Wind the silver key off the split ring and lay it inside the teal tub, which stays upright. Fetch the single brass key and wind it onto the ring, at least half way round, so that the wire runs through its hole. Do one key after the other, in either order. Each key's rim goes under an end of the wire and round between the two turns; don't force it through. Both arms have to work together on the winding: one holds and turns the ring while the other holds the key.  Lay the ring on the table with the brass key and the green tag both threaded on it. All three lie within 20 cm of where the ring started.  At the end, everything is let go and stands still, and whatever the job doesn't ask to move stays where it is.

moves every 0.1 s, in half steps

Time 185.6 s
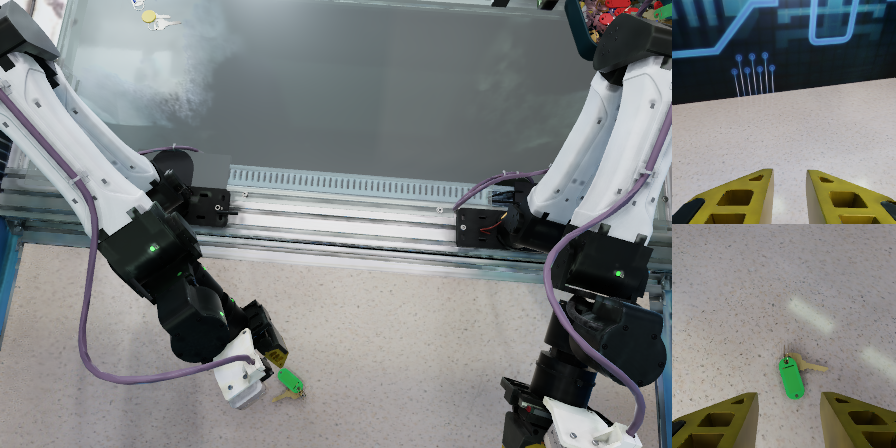C578 R477660228545566440419502442029 L553632202471520406405501530015

hold
hold
hold
hold
hold
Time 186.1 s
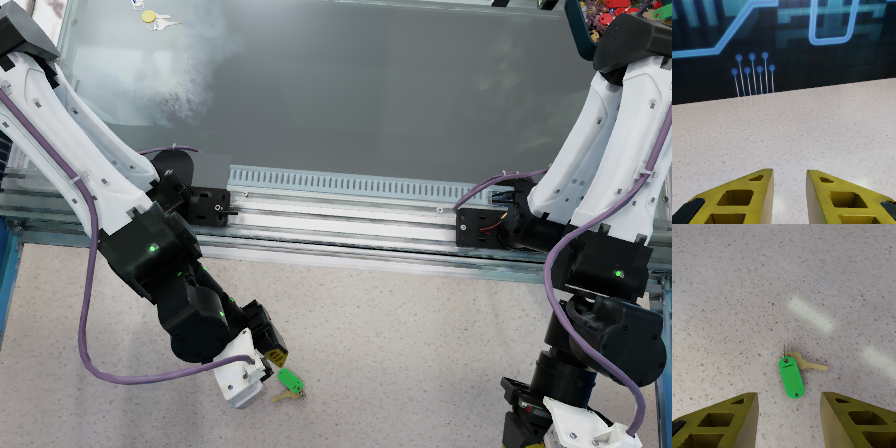C578 R477660228545567440419502442029 L553632202471520406405501530015

hold
hold
hold
hold
hold
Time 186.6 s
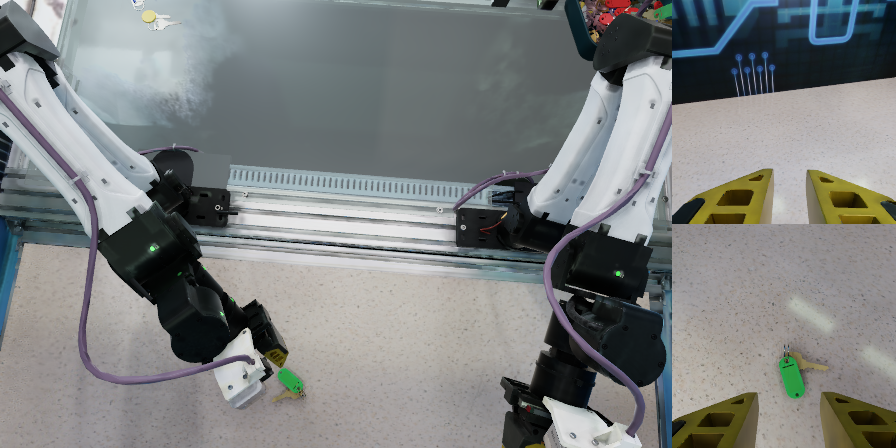C578 R477660228545567440418503442029 L553632202471520406405501530015

hold
hold
hold
hold
hold
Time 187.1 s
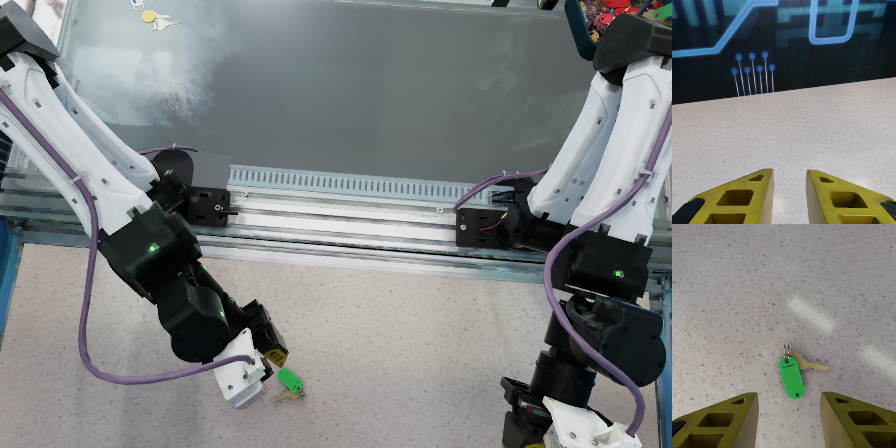C578 R477660228545567440418503442029 L553632202471520406405501530015

done
